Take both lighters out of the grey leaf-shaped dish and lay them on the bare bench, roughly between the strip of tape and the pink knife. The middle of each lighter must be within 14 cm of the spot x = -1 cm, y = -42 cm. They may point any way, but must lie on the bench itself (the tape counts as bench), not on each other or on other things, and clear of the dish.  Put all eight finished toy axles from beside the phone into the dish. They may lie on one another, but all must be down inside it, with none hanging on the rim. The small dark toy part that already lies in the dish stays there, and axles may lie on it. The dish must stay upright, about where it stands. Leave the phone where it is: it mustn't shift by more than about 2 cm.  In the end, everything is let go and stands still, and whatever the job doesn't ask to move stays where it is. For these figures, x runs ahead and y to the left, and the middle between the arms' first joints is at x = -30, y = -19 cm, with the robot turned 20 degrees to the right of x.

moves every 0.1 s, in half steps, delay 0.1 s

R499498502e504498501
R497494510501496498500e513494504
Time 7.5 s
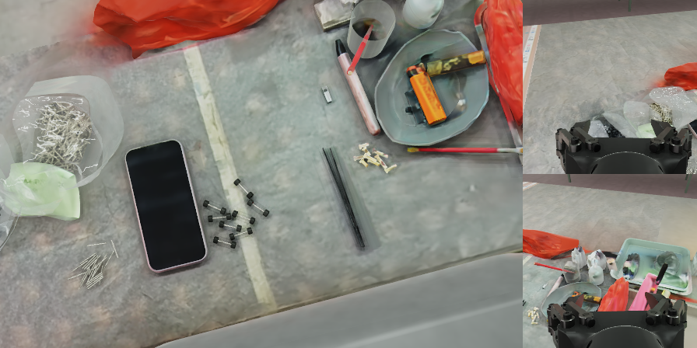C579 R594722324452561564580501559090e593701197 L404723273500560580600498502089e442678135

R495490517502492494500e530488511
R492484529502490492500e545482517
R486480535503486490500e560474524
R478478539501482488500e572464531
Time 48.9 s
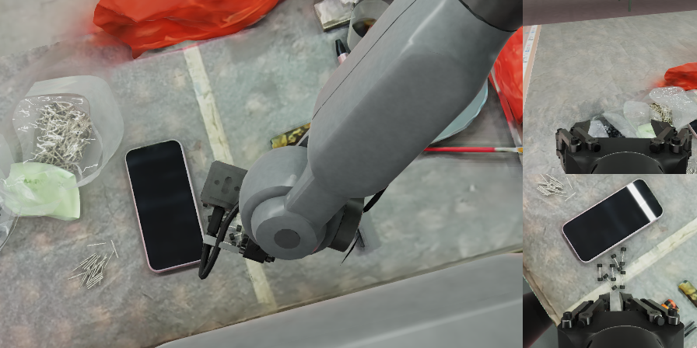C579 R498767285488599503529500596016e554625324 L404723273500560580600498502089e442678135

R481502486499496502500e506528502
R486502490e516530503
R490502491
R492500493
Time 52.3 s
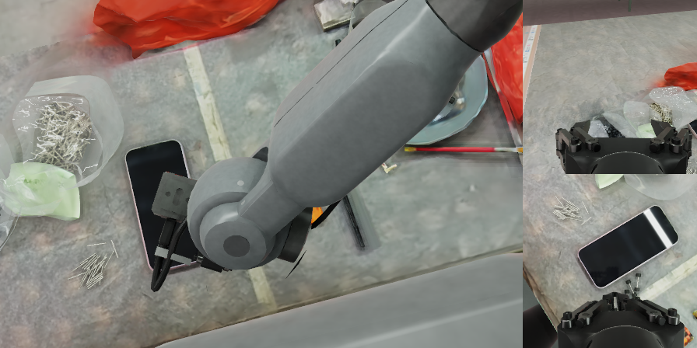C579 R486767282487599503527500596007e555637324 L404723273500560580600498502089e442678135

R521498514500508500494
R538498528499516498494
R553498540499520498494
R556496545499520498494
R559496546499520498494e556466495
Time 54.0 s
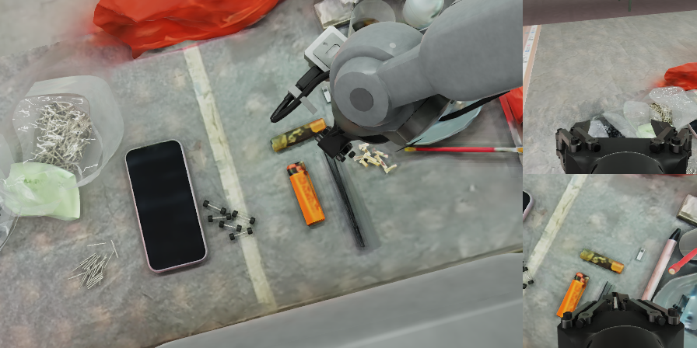C579 R526766313494600502570502572007e591622315 L404723273500560580600498502089e442678135

R557500554501520496494
R556500552499520498494
R556502552499520498494
R555502554499520498494e507482492
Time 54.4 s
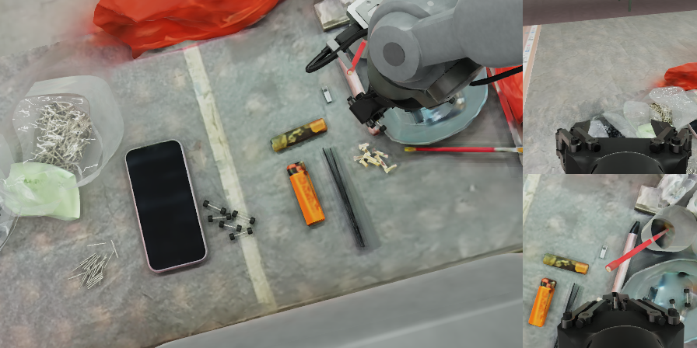C579 R536766322496600502579502562007e595618313 L404723273500560580600498502089e442678135

R554502551499520498494e499478498
R555500555499520496494
R551500552499518496494
R534502533501512498494
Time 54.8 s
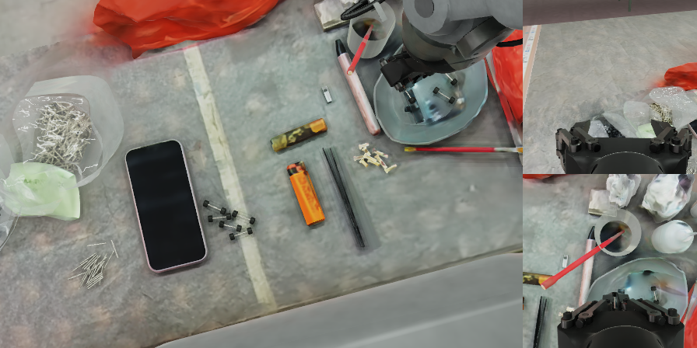C579 R546766332498600500586501550007e597616311 L404723273500560580600498502089e442678135

R530508527501510498494e486490506
R526512524498512499494e478488510
R532510532499510496494
R521506523501506498494
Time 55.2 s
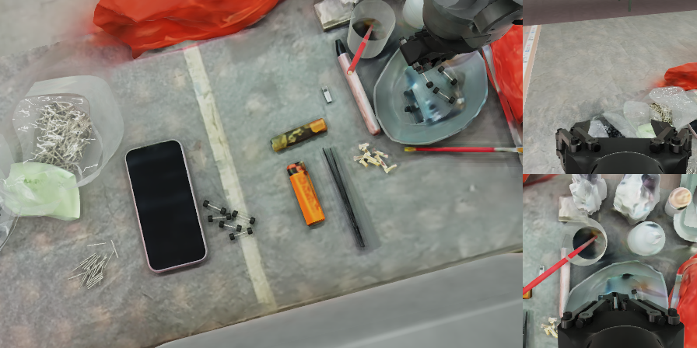C579 R552768337499600500590501543007e595615312 L404723273500560580600498502089e442678135

R512514510
R508520502e476500512
R508520502e471498514
R506514502
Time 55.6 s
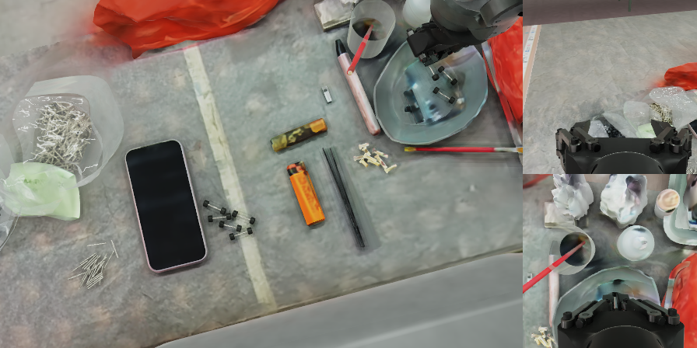C579 R554770340499600500591501541007e594615313 L404723273500560580600498502089e442678135

R503512503
R504512501
R503512503
R501512502e476500510
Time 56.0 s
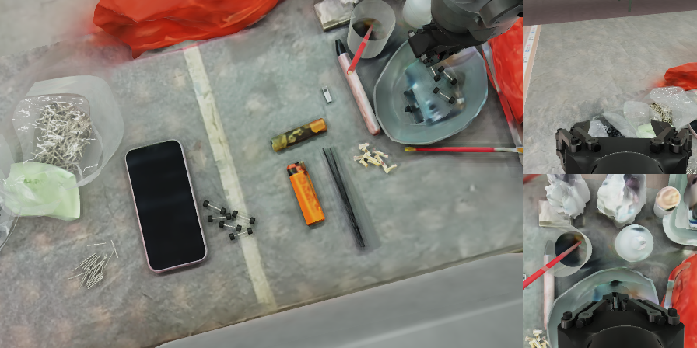C579 R555772340500600500591501541007e591616314 L404723273500560580600498502089e442678135

R502510501e474496509
R504504501501500498514
R501502502501500498510
R499500502500500500507
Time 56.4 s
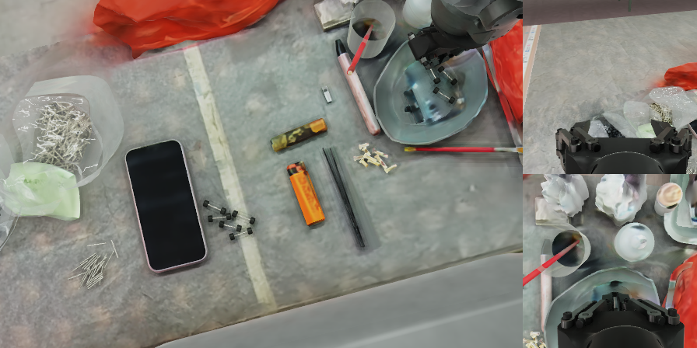C579 R555774340500600500591501541012e588615316 L404723273500560580600498502089e442678135

hold
hold
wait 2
R500476500500500500526
R501450498500502500526
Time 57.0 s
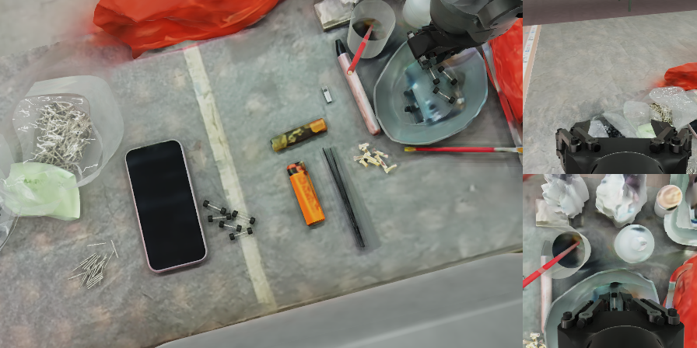C579 R555774340500600500591501541016e588615316 L404723273500560580600498502089e442678135

R483452479500502500518
R469468458502502501505e492468493
R457484442e483480501
R455490441498500499500
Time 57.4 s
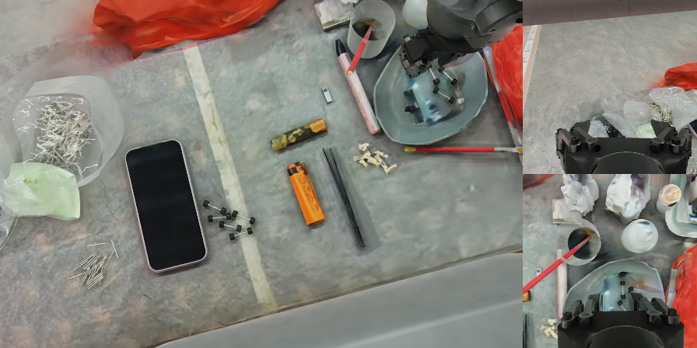C579 R552766335500600500592500539040e589609314 L404723273500560580600498502089e442678135

R449496446
R444500450500500500500
R443502446
R443502444500500500500e486522511
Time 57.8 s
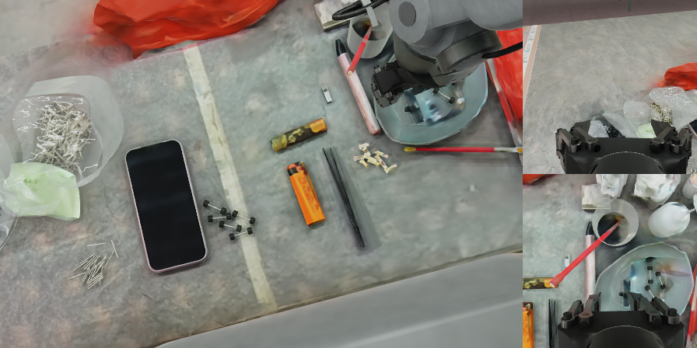C579 R543766325500600500593500538041e585609315 L404723273500560580600498502089e442678135

R443502444e493528510
R441504443498502501500
R443504444
R443502446
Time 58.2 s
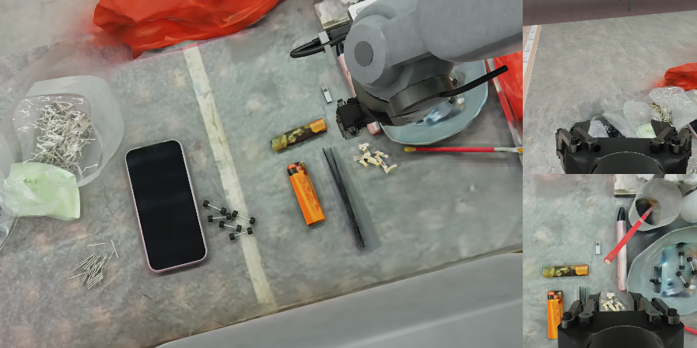C579 R532766316501600500593499536041e582613318 L404723273500560580600498502089e442678135

R443502444498500501500e488540511
R443502444e495550511
R441504443
R443504444499502502500
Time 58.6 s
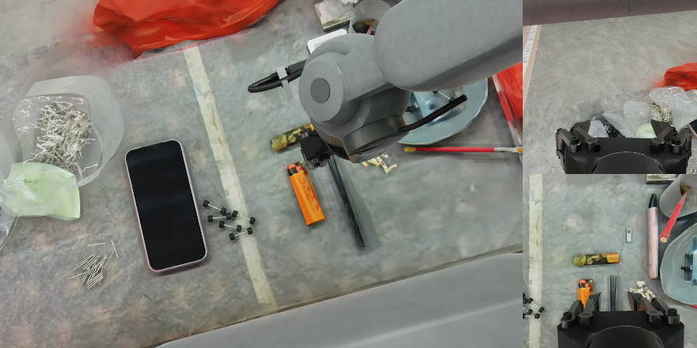C579 R522766306500600500594500535041e578620320 L404723273500560580600498502089e442678135

R443502444e478554512
R444502440e485566508
R441504439498502501500
R442504442
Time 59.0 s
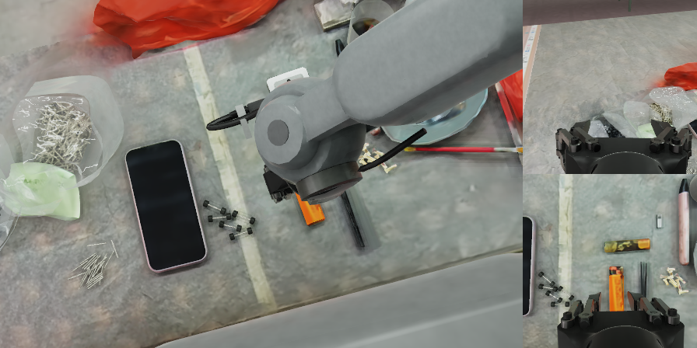C579 R512767297500600501594499534041e573629322 L404723273500560580600498502089e442678135

R445502446e472560504
R455502456498500501500e490566499
R462504460
R479502479
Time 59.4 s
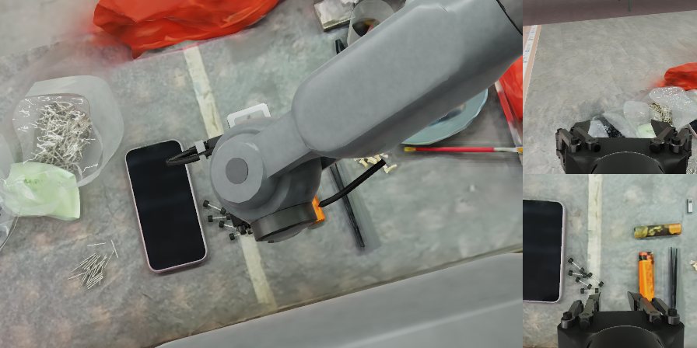C579 R502767288500600500594500533041e568639323 L404723273500560580600498502089e442678135

R482500482e506544495
R482500484e511554491
R482502476
R484502483
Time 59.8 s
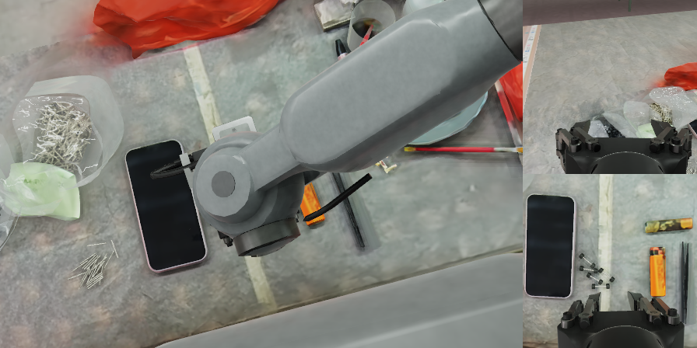C579 R499767285500600500594500533041e568646322 L404723273500560580600498502089e442678135

R487500488e505538491
R488500490e512544489
R490502485
R491502489
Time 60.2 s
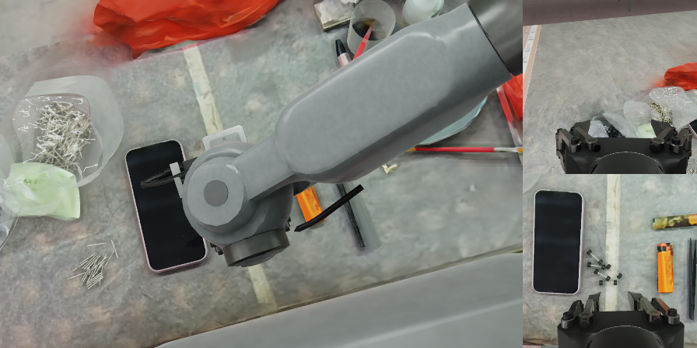C579 R497767283500600500594500533041e568652321 L404723273500560580600498502089e442678135

R490500493
R492500493e504526493
R495500496e509524492
R499500496
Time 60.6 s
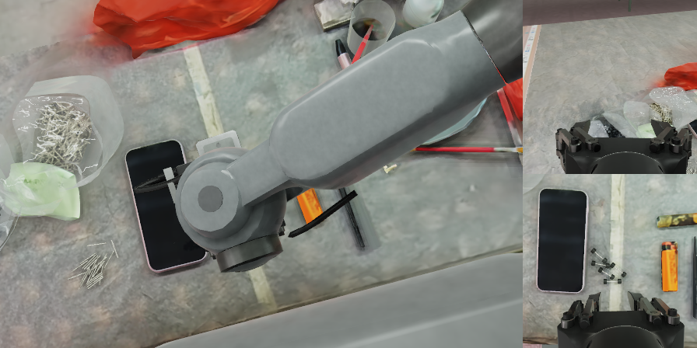C579 R495767282500600500594500533041e568655320 L404723273500560580600498502089e442678135

hold
hold
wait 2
R495512511500502500500
R491524522
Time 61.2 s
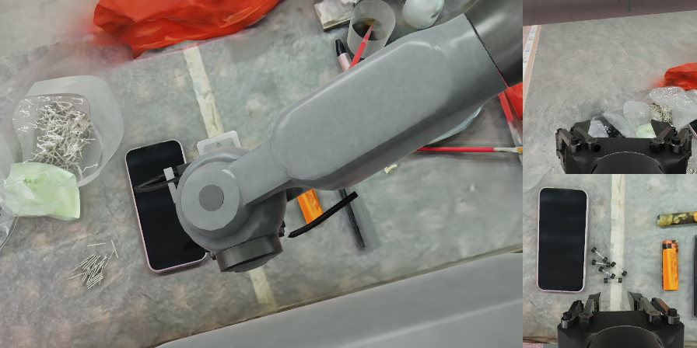C579 R495768282500600500595500532041e569656320 L404723273500560580600498502089e442678135

R493534519
R496534507
R501528496e501530490
R499518496e505528489
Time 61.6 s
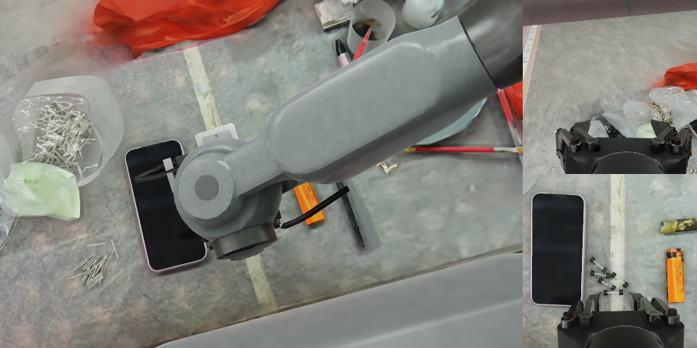C579 R494773285500600500595500532041e568659319 L404723273500560580600498502089e442678135

R499510496500502500460
R500504500500502500460
R499500502500500500471
R499500502500500500473
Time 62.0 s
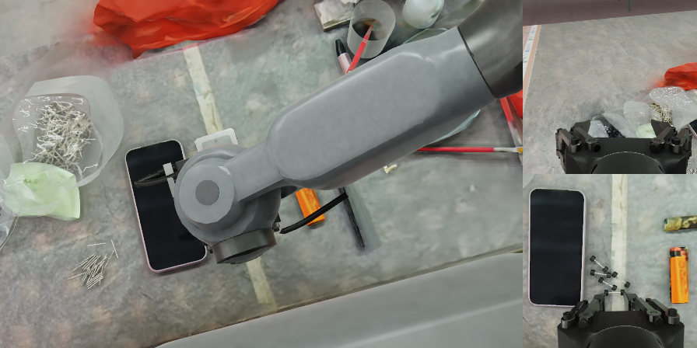C579 R494775284500600500595500532028e569662318 L404723273500560580600498502089e442678135

R499500502500500500473
R499500502500500500473
R500486500
R500472500
R498456501
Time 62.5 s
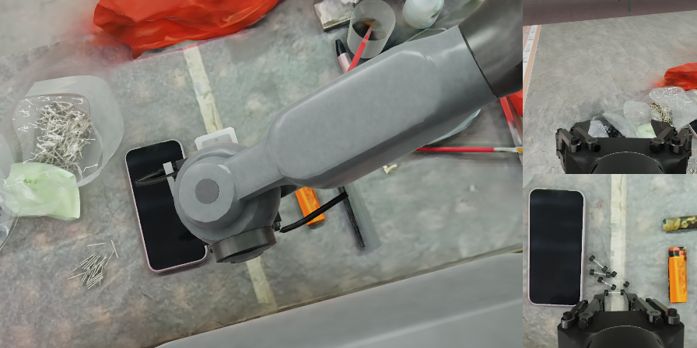C579 R494774284500600500595500532028e569661318 L404723273500560580600498502089e442678135

R498448501
R497466503
R497486503
hold
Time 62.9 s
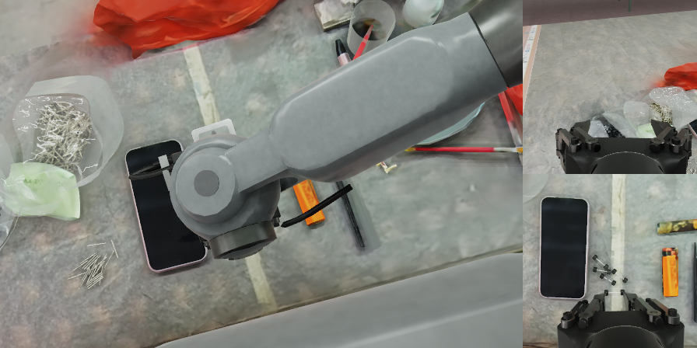C579 R494767284500600500595500532028e570657319 L404723273500560580600498502089e442678135

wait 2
R519498514500488500490
R538498528500476500490
R552498542501472498490
R558498546501470498490
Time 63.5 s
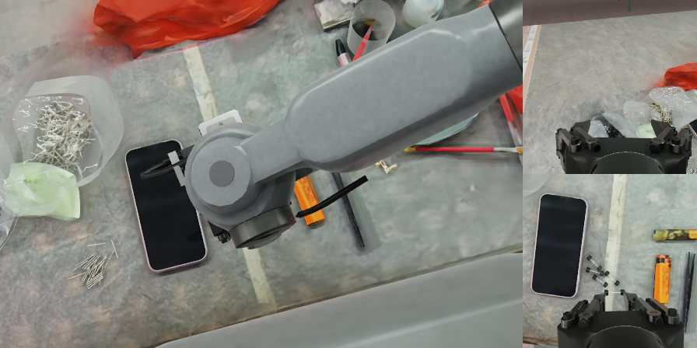C579 R498766287500600499590500543028e575654319 L404723273500560580600498502089e442678135

R559498548502472501490
R561498549502472501490
R561498547500472500490
R561498549501472498490
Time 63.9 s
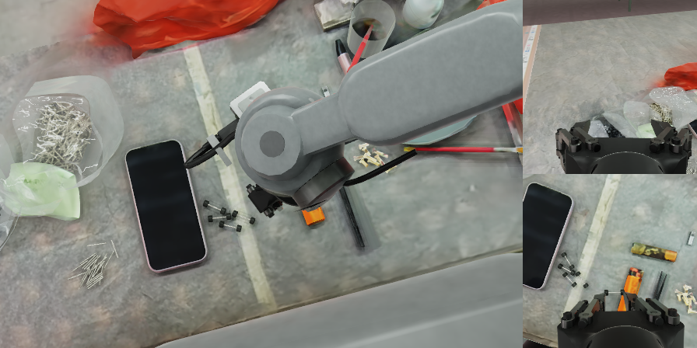C579 R509766296500600499578501562028e586646317 L404723273500560580600498502089e442678135

R561498549501472498490
R558498550502472501490e534442491
R560500553502474501490e525434493
R563498556503472497490
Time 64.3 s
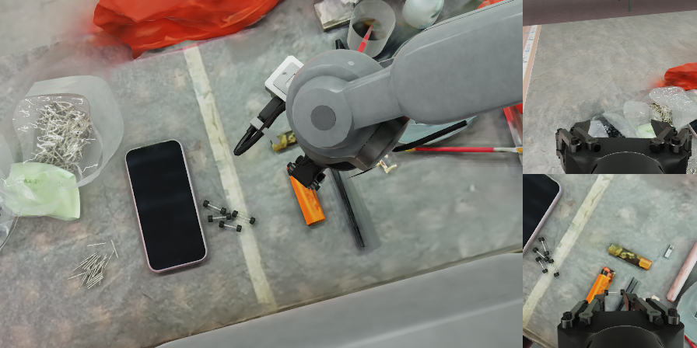C579 R519766304499600499563501578028e594638314 L404723273500560580600498502089e442678135

R560498557501472496490
R558500552501472498490e506438495
R559500557502472499490
R559500557502470499490
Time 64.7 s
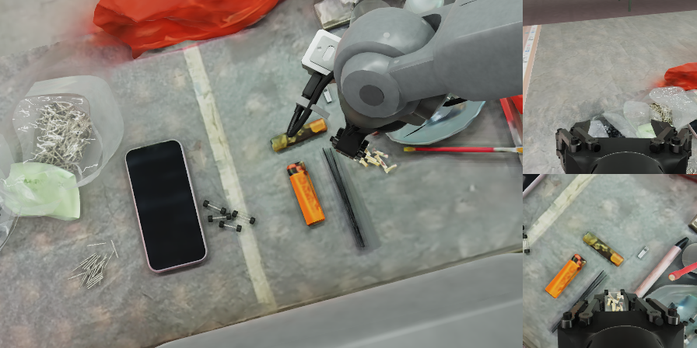C579 R530766314499600499545501590028e597627313 L404723273500560580600498502089e442678135

R557500556501472498490e488444499
R559502557501472498490e479440502
R557500560503470497490
R556500558503470497490
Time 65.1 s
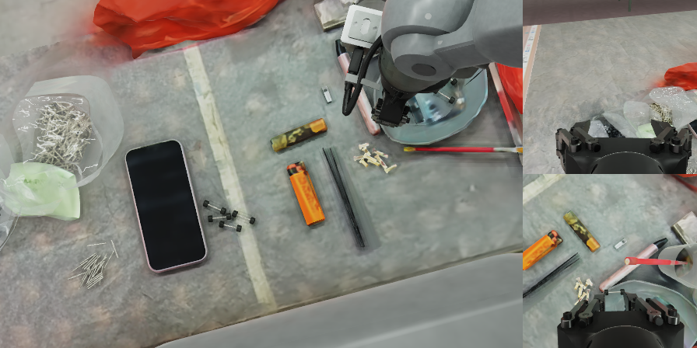C579 R540766324499600499524501597028e595617312 L404723273500560580600498502089e442678135

R536500535501484498490e462460510
R529504529501486498490e450462515
R531508530501480496490
R534510533501482496490
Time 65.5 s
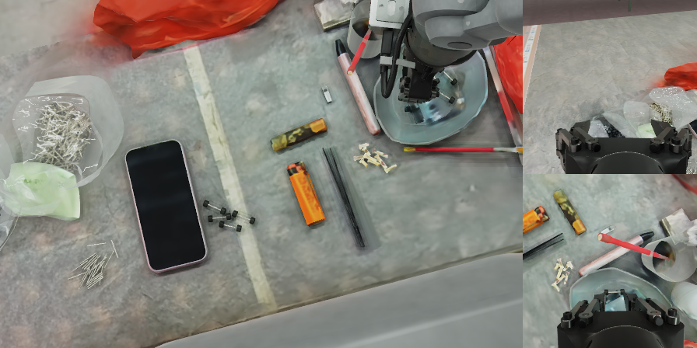C579 R547767331499600499510501599028e590611314 L404723273500560580600498502089e442678135

R523508521501488498490
R513512512e472494511
R507518506e469500512
R509518505
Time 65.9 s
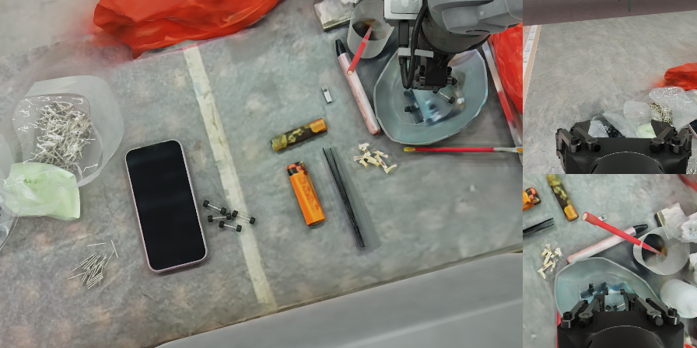C579 R550769334499600500503500600028e587610315 L404723273500560580600498502089e442678135

R508516502
R506514502
R503514503
R503512503
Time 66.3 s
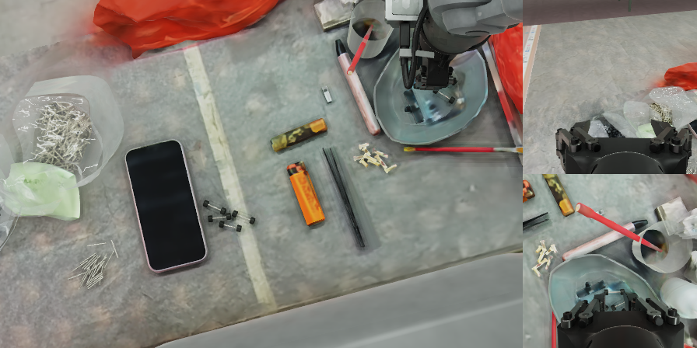C579 R552772335500600500503500600028e585611316 L404723273500560580600498502089e442678135

R501512502e483504508
R501508502e484500506
R504506499501498498514
R502504499500498500510
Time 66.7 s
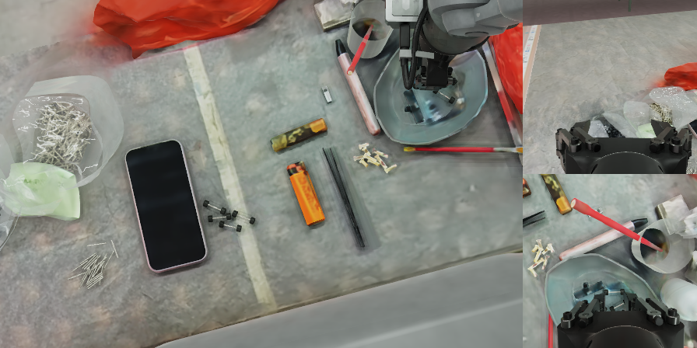C579 R552773336500600500503500600028e583612317 L404723273500560580600498502089e442678135

R501504498500500500508
hold
hold
hold
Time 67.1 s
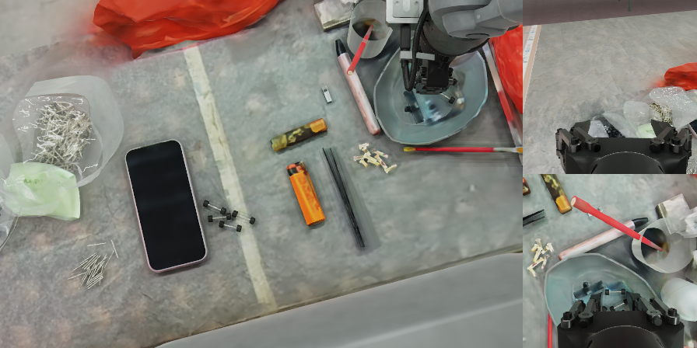C579 R552774336500600500503500600037e583612317 L404723273500560580600498502089e442678135

hold
R497476495500502500482
R492454491500506500482
R474456474499508502487
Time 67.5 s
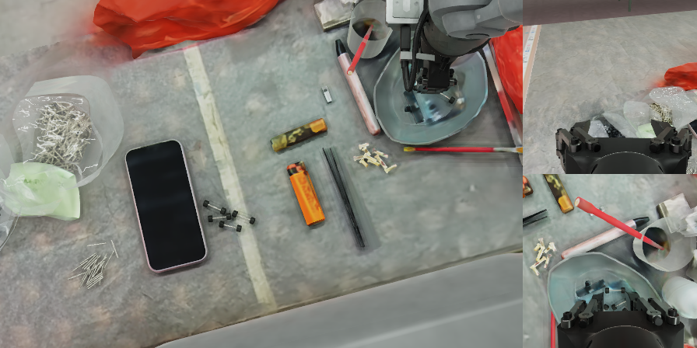C579 R552773335501600500503500600033e583611317 L404723273500560580600498502089e442678135

R463472456499510502500
R454486443499508502500e479486502
R450492442499508502500e466488509
R450494444500506500500
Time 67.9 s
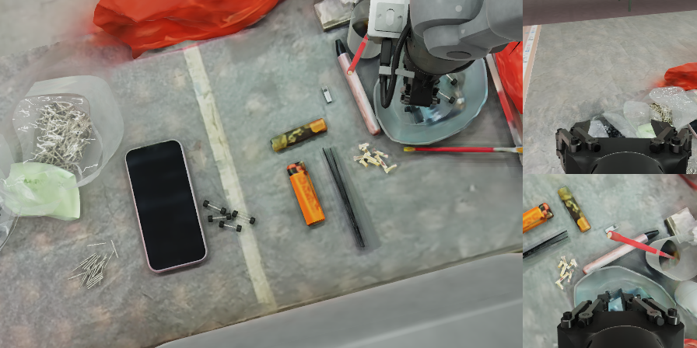C579 R545767327500600500512500599020e583607315 L404723273500560580600498502089e442678135

R450496444500506500500
R446498443498506501500
R443498444498506501500e442498514
R442500450500506500500e429496515
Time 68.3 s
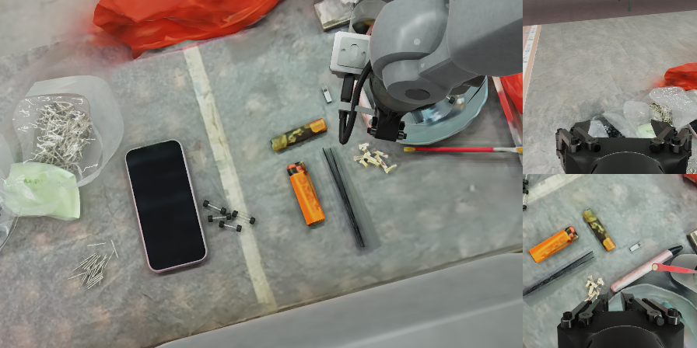C579 R536766316500600500518500598020e577607317 L404723273500560580600498502089e442678135

R444500450501504498500
R440502449498506499500
R437504451498506501500
R439504453498506501500e437512509
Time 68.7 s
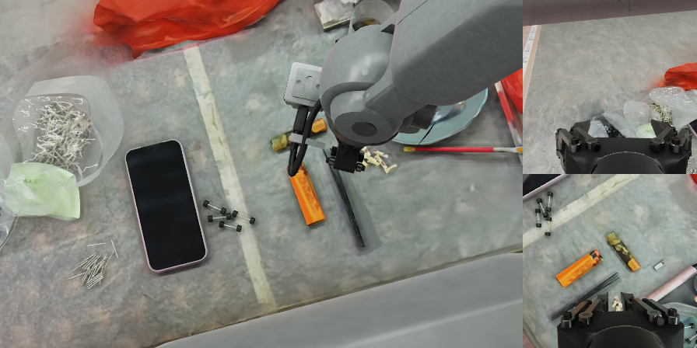C579 R525766308501600500524499597020e566609320 L404723273500560580600498502089e442678135

R439504453498506501500e435512508
R438502455500504500500
R437502452499506502500
R441504454499506502500
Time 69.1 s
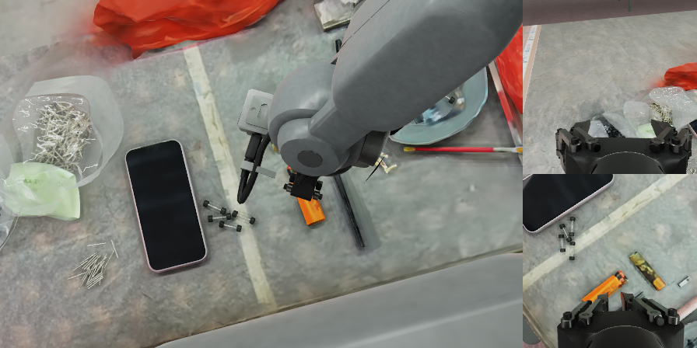C579 R513766300501600500530500596020e556612322 L404723273500560580600498502089e442678135

R450504463
R459502469500502500500e490534505
R475500485e510530507
R478502483498504501500
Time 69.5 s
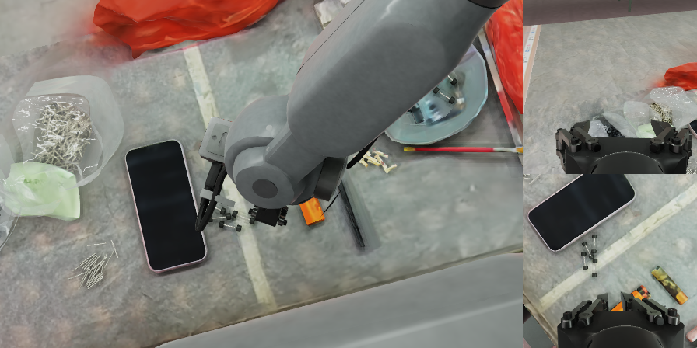C579 R505767293501600500532499595020e550617323 L404723273500560580600498502089e442678135

R481502488
R479500488499504502500
R482500489e505522504
R486500490e512524503
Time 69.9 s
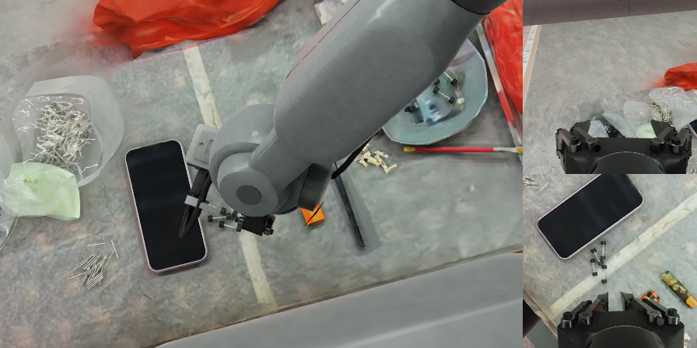C579 R501767291500600500534500594020e550620323 L404723273500560580600498502089e442678135

R488502490
R490502493
R491500495500502500500
R490500493
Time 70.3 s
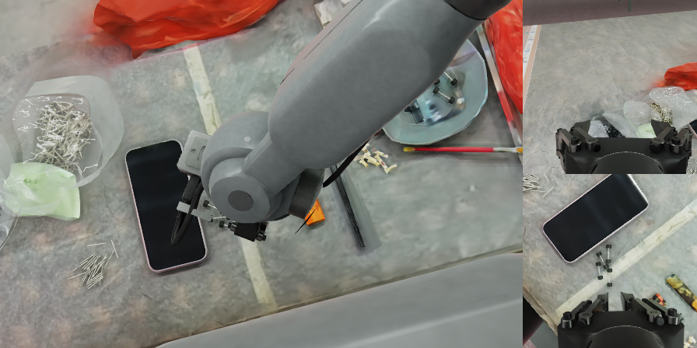C579 R500767290500600500534500594020e550623323 L404723273500560580600498502089e442678135

R489500495e508518502
R494500498e512516501
hold
hold
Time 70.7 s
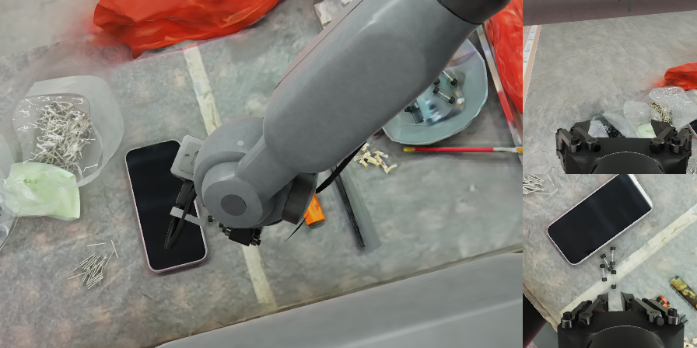C579 R498767288500600500535500594020e550625324 L404723273500560580600498502089e442678135

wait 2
R496514501500504500500
R494530500
R494536498
R499536498
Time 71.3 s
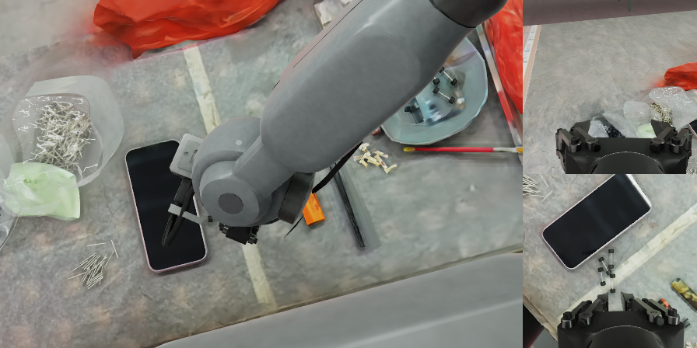C579 R497771289500600500537500593020e550628324 L404723273500560580600498502089e442678135

R501526498e508534500
R501518498e512528501
R501508496500502500481
R500502500500502500481
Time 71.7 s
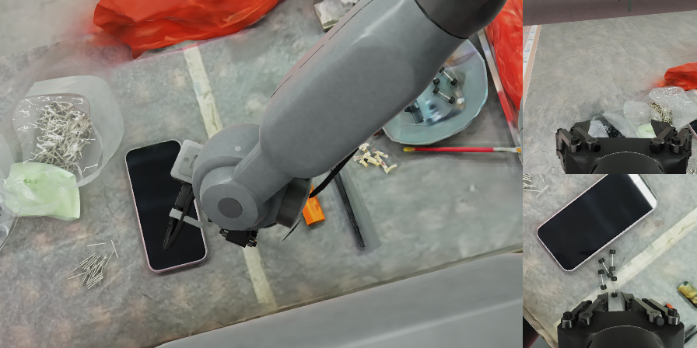C579 R497775289500600500536500593016e550634324 L404723273500560580600498502089e442678135

R498500499500500500488
R499500498500500500494
R501500498500500500494
R501500498500500500494
R498486499
R498470499
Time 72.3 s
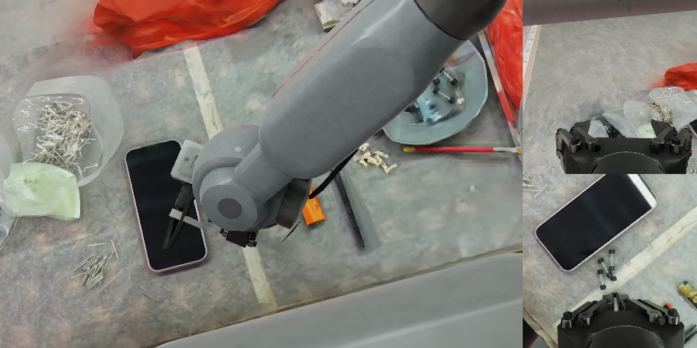C579 R498775289501600500537500593007e551633324 L404723273500560580600498502089e442678135

R498454501
R501448504
R501466504
R498488506
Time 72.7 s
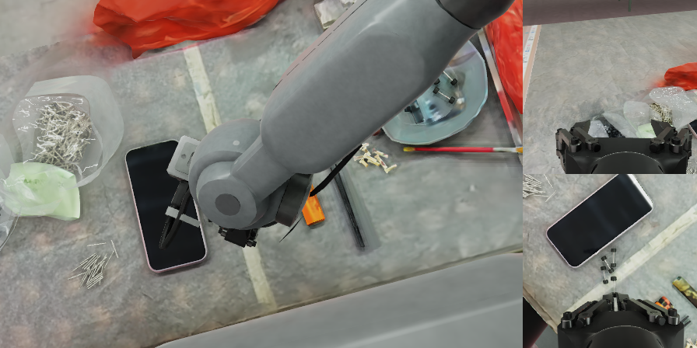C579 R497768288500600500537500593007e552629324 L404723273500560580600498502089e442678135

hold
hold
R521498514500502500494
R540496526500504500494
R558496536500506500494
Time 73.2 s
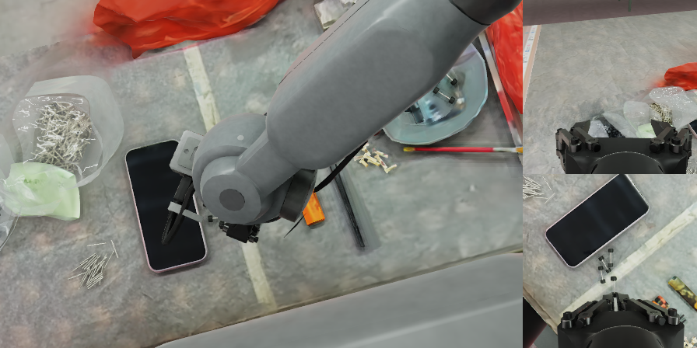C579 R498767289500600500537500593007e553627324 L404723273500560580600498502089e442678135

R564496537500506500494
R568496538500508500494e542456491
R567496540500508500494e534450489
R566496544502506499494
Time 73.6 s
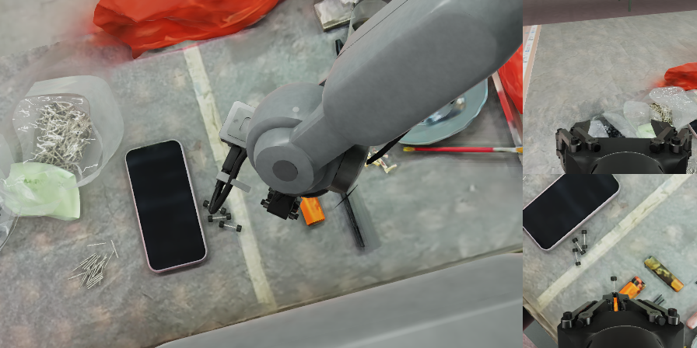C579 R511766296499600499541501591007e565621323 L404723273500560580600498502089e442678135

R566496544502506499494
R565498540500506500494
R565498540500506500494e534464485
R567498540501508498494e523462486
